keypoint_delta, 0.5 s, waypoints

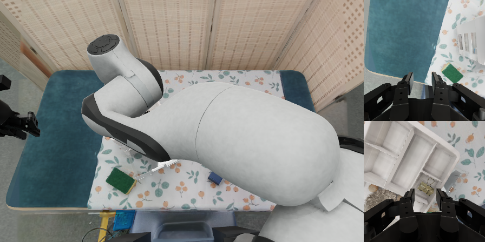R -162 614 314, 1 100 0, 82 -1 -57, 37. L -454 516 212, 0 100 0, 97 0 23, 32. Camera 872, -1 90 43, 100 1 0

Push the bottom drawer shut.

R517500415490502500534496536 L500500500504500501496500499
